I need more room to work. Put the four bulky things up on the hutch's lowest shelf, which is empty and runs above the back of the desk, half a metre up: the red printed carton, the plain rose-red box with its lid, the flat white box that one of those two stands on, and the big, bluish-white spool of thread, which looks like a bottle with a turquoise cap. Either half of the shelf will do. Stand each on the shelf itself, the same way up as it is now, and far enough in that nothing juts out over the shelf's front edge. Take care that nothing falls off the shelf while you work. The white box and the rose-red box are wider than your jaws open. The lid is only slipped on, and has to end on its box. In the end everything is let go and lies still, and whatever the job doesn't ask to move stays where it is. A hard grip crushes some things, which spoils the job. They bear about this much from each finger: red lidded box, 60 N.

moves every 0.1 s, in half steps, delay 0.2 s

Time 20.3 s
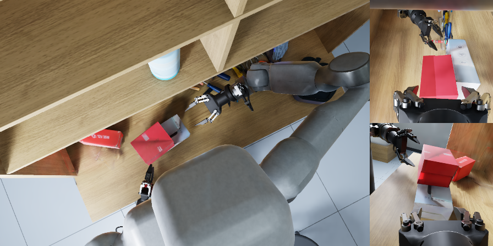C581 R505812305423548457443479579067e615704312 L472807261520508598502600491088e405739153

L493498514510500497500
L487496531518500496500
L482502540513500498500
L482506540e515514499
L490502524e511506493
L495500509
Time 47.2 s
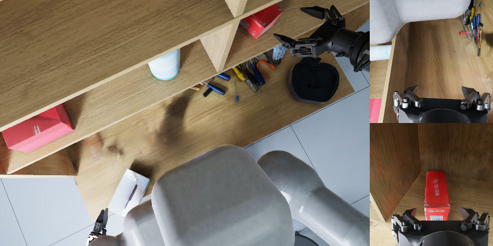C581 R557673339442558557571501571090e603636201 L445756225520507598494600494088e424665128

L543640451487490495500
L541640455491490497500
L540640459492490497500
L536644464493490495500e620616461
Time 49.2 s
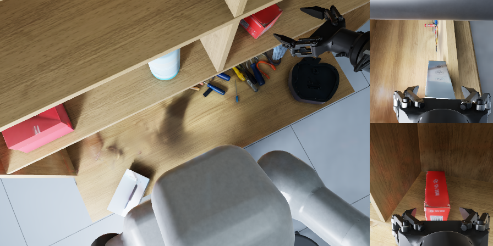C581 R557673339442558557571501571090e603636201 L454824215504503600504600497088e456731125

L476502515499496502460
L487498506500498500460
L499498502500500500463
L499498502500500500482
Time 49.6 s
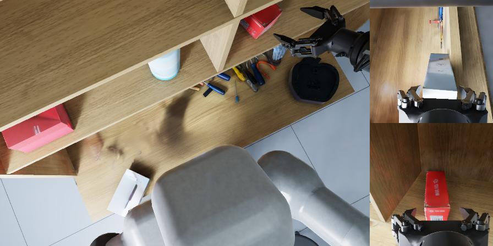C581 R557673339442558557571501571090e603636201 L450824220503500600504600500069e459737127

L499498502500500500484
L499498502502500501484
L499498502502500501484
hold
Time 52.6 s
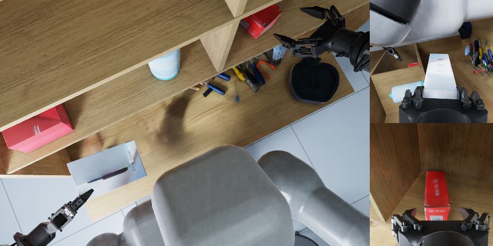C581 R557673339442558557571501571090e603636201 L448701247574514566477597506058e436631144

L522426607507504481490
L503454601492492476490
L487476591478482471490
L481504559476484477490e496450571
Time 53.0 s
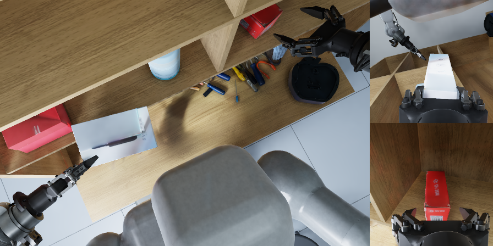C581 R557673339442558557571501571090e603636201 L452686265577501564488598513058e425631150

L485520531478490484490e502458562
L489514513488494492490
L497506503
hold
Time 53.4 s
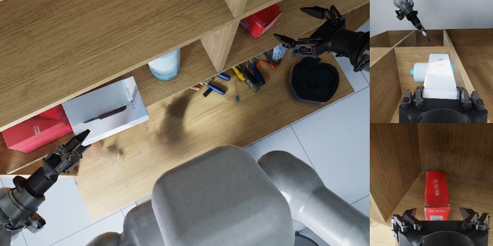C581 R557673339442558557571501571090e603636201 L449686276570499571503600498058e422624162

hold
L501518503
L503534503
L504534501
L500524500
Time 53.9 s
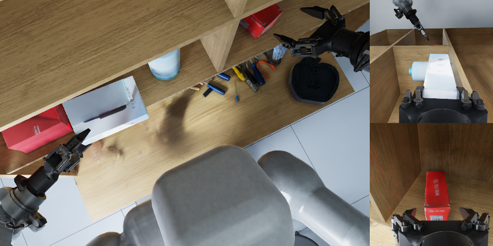C581 R557673339442558557571501571090e603636201 L449688277570500571502600498058e420624163

L500512500e490496516
L500504500e499492515
hold
hold
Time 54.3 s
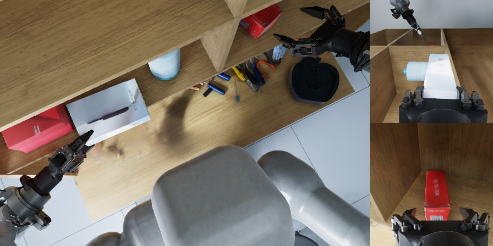C581 R557673339442558557571501571090e603636201 L449693277570500572503600498058e416626165

hold
L500500500500502500532
L500500500500502500532
L498502499500500500525
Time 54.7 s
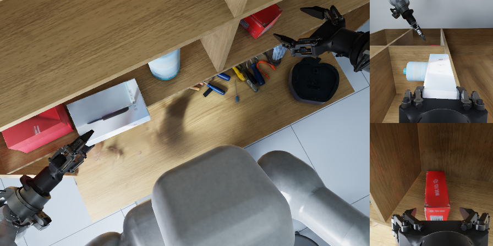C581 R557673339442558557571501571090e603636201 L449692277570500571503600498060e417625165

L498502499500500500508
hold
hold
hold
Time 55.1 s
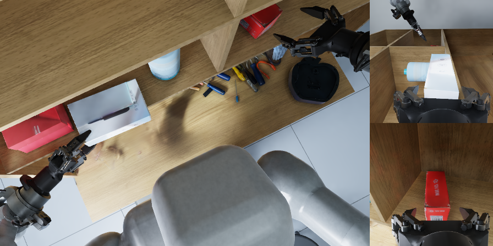C581 R557673339442558557571501571090e603636201 L449692277570499571503600498088e417625165

hold
L502502475500504500500
L505502451500508500500
L520480462500508500500
L536458481500508500500
L556444503500510500500
L563438520500508500500
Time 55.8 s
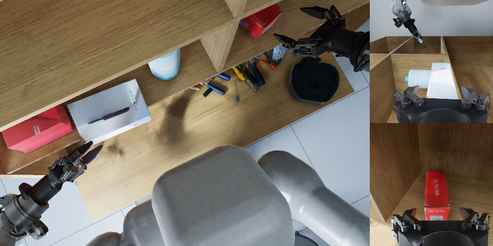C581 R557673339442558557571501571090e603636201 L453689269575500567503600497088e422624162

L543462523500506500500
L517484525
L499496540498498499500
L495500551499492502500
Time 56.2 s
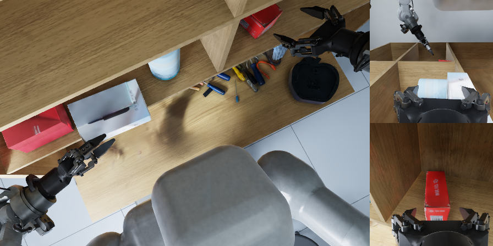C581 R557673339442558557571501571090e603636201 L461680273577499564504600498088e429619164

L493504555499490502500
L495504556499490502500e492486542
L494504553499490502500e491490537
L496502547499490502500
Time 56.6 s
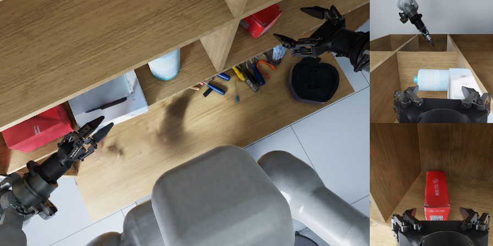C581 R557673339442558557571501571090e603636201 L459680285572499569504600498088e428616173

L499502527
L502502507
hold
hold
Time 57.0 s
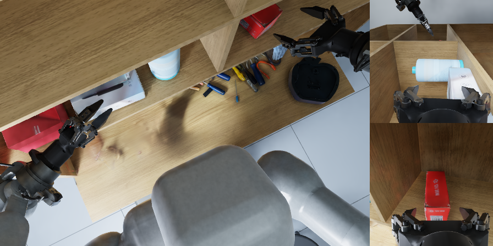C581 R557673339442558557571501571090e603636201 L459680291569499572503600498088e427615176

L488502475
L474502446
L470496447
L475496457
L486496478
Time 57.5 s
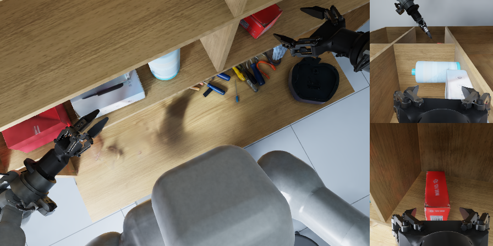C581 R557673339442558557571501571090e603636201 L456681285569501572502600497088e428616172

L496496494
hold
hold
hold
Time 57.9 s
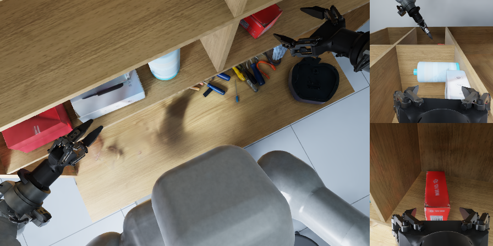C581 R557673339442558557571501571090e603636201 L453680281569500572502600497088e430618166

hold
hold
hold
hold
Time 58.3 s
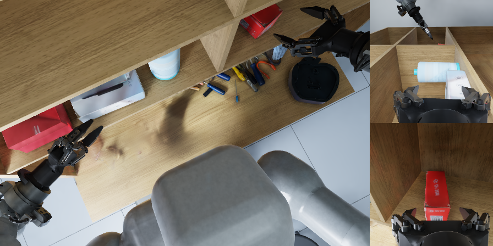C581 R557673339442558557571501571090e603636201 L453680280569500572503600498088e430618166

hold
hold
hold
hold
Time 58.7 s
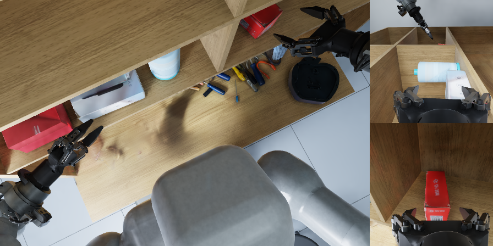C581 R557673339442558557571501571090e603636201 L453680280569500572503600498088e430618166

hold
hold
hold
hold
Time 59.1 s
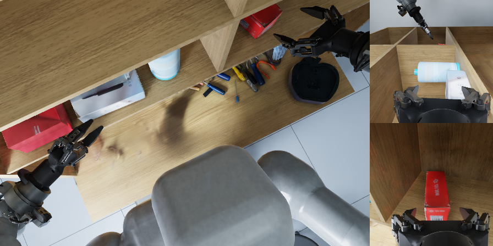C581 R557673339442558557571501571090e603636201 L453680280569500572503600498088e430618166

done
